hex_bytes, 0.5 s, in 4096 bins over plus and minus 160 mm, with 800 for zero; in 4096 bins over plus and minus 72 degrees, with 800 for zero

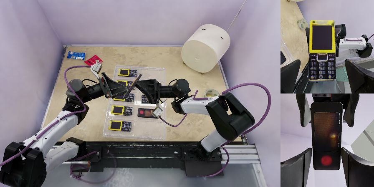R -8 593 367, -99 -12 -12, 15 -91 -38, 55. L -66 589 347, 91 -2 42, 15 -92 -37, 86. Camera 859, 0 88 48, 100 -1 0

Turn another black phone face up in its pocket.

80080080080080080086C79780283E8028067FE000
